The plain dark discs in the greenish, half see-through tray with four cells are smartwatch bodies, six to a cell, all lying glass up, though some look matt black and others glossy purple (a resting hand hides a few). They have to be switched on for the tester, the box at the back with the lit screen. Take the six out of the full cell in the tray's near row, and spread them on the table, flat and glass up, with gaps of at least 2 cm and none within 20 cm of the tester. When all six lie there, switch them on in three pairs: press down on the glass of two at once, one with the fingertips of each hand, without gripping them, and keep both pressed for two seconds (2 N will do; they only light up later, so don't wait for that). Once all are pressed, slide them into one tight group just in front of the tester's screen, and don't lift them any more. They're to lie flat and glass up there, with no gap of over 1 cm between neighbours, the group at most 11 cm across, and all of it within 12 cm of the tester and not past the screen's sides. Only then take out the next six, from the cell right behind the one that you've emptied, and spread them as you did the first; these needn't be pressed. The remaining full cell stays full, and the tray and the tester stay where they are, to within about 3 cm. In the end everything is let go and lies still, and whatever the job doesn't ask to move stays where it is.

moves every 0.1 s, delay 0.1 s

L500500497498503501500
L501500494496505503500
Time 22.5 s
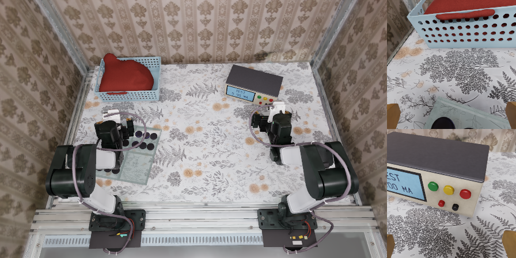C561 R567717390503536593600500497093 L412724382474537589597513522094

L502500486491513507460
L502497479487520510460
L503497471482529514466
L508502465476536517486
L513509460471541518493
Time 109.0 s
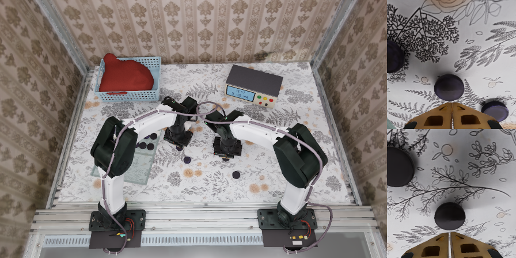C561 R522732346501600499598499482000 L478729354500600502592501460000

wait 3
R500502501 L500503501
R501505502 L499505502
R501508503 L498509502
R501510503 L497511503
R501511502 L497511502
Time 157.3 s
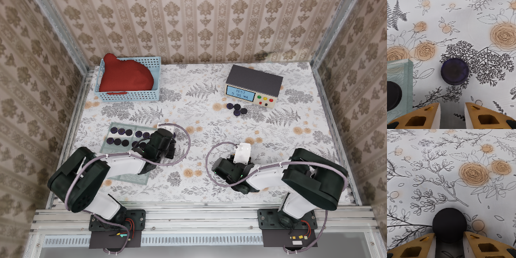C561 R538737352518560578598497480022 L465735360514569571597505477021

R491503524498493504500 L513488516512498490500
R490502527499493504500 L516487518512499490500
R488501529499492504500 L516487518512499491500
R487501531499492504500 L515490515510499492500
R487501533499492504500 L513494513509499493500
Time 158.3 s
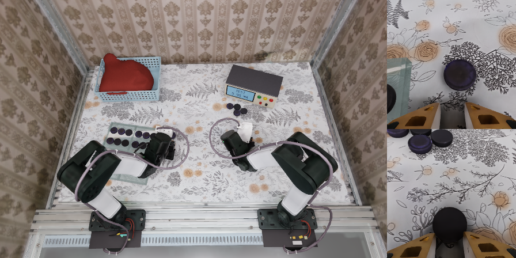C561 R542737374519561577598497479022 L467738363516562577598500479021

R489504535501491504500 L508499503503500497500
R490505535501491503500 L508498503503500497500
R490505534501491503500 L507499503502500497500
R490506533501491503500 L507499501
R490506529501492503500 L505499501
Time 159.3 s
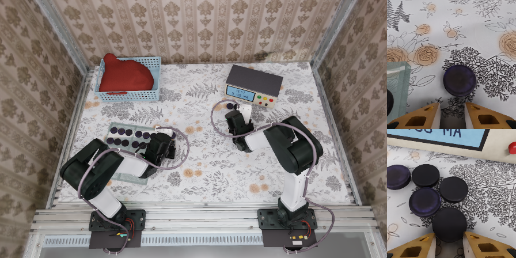C561 R543737393517559579598498480022 L467738364516560578598498481021

R489503505500493503500 L503499500
R489502505500493503500 L503499500
R490502504500493503500 L503499500
R489502505500493503500 L503499500
R489502504500493503500 L502499500
R489502504500493503500 L502499500
R490502504500493503500 L502499500
R490502504500494503500 L502499500
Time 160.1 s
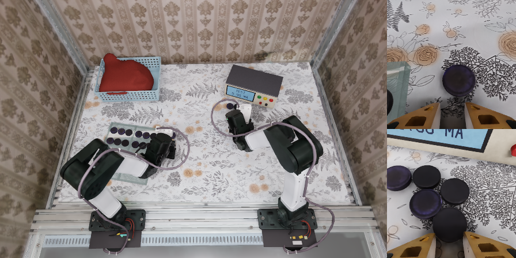C561 R543737394516559579598497482022 L467738364516560578598499481021

R491502503501495503500
R492502502501496502500
R494502501
R497502500
R499502499
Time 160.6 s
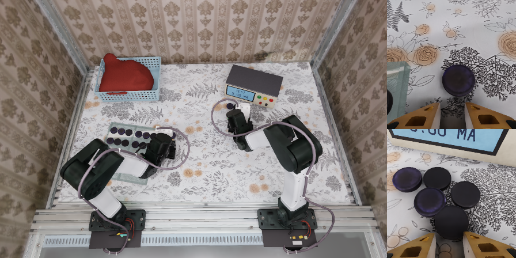C561 R540737395511559580599500487022 L467738364516560578598499481021

R501502499
R501501498
R502502498
R502501498
R503501498
R502502498
R502502498
R501502498
R501499495 L503500500
R500496491 L506502499
R501491492 L505504501
R501487492 L503505503
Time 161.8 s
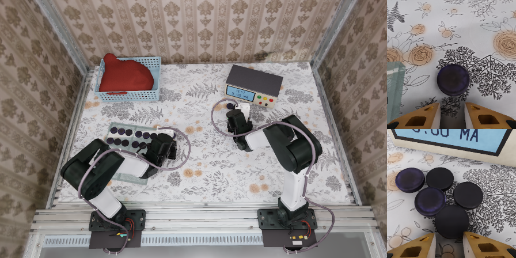C561 R540737395510559580599500487022 L469738364518560578598498479021

R502473491498500500500 L500504507501500500500
R503459491 L500503508
R506447482496495501528 L501503512501507501500
R510442476494491501528 L503503515501512501500
R518452459488483500514 L504503518501517501500
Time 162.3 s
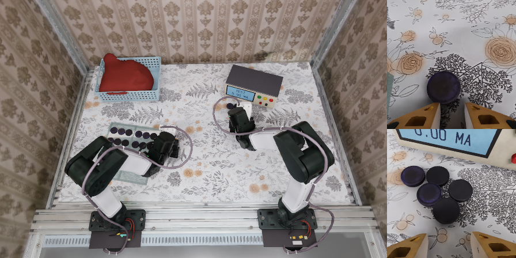C561 R541727389506564577600500492049 L472738367522559577597497475021

R526469444482478499500 L505503518502520501500
R527488436479475497500 L508503517502522501500
R522501435477474497500 L510503515502523502500
R512505447481478498500 L512505513502524502500
R506504459486482499500 L512506512502524501500
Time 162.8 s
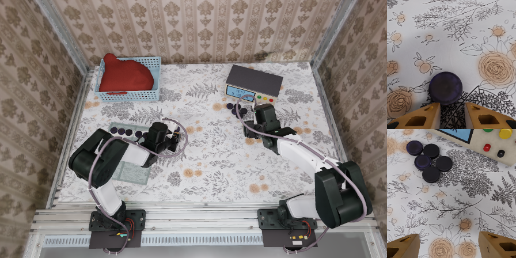C561 R552719370491579561599500515050 L474738374540558571588496453021

R500500474492487500500 L513509510501524501500
R499496485497492500500 L512511509501524501500
R498493493500496500500 L513514506501524502500
R499490497 L512516504500524502500
R500489499503499501500 L513517502499524503500
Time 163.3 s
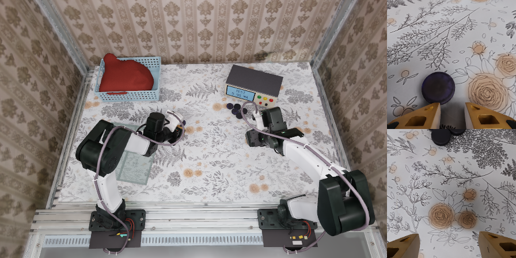C561 R552722364486585552597501525050 L479738380557555561574496433021

R500488500504499501500 L513518500498524503500
R499489501504499501500 L513518498497520503500
R500493501 L513518497497516503500
R501497501 L514518497497513503500
R501499500 L516518498497510503500
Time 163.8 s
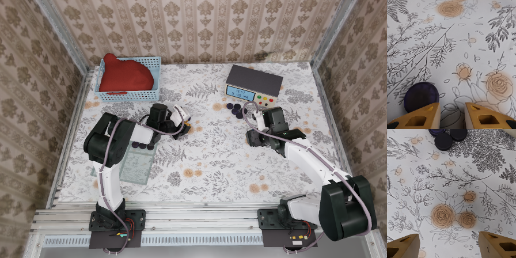C561 R552719363485583554597501526050 L486738385571552547556498417021

L518517500497509503500
L521517499497509503500
L524517500497509503500
L524517500497509503500
L524517501497507503500
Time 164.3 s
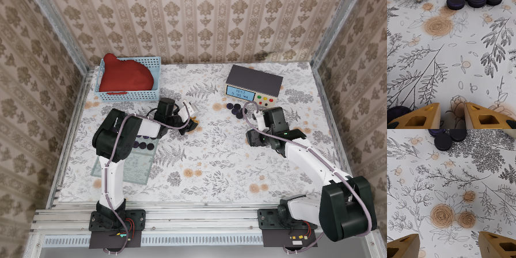C561 R552719363485583554597501526050 L495738389576551540548498412021

L524517501497505503500
L524518502497503502500
L524518503497501502500
L523518505497499503500
L522519507497498504500
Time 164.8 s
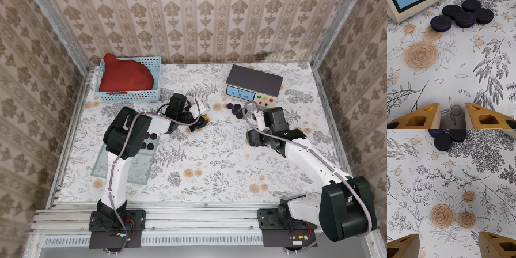C561 R552719363485583554597501526050 L507738392580549534541498409021

L521519509496497504500
L520520510496496504500
L519520510496496504500
L519520510497496504500
L516519508497496505500
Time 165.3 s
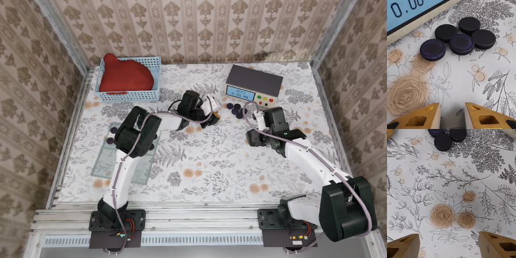C561 R552719363485583554597501526050 L519738395581549533539497408021

L512518507497495505500
L506518506497495505500
L501517506497495504500
L497514505497496504500
L495511504498496504500
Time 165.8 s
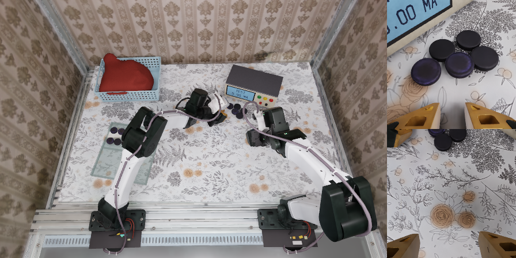C561 R552719363485583554597501526050 L526738397580550533540497408021

L494506504498496504500
L494502504498496503500
L494502504499496503500
L494503504499496503500
L494503504499496503500
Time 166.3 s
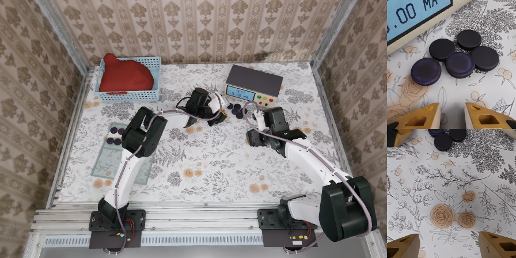C561 R552719363485583554597501526050 L526738397579551532540496408021

L494502504499496503500
L494503504500496503500
L494503504500496503500
L495502503500497502500
L495502503500497502500
